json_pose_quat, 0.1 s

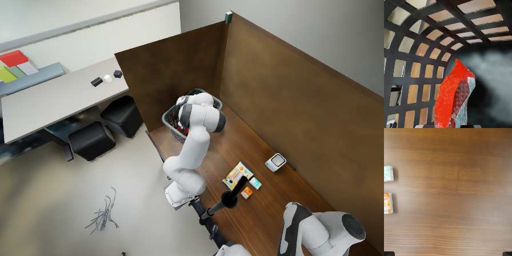R 333 -246 348, 1 -1 -100, 2 -100 1, 78. L 227 640 135, -62 -13 -77, 71 31 -62, 15. Camera -80 52 1201, 29 43 -85, 83 -56 0
{"right": {"position": [0.333, -0.246, 0.348], "rotation": [0.004, 1.000, 0.010, 0.003], "gripper": 0.078}, "left": {"position": [0.227, 0.640, 0.135], "rotation": [0.231, -0.532, -0.777, 0.244], "gripper": 0.015}}

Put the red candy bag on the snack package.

{"left": {"position": [0.234, 0.641, 0.160], "rotation": [0.227, -0.537, -0.775, 0.244], "gripper": 0.000}}
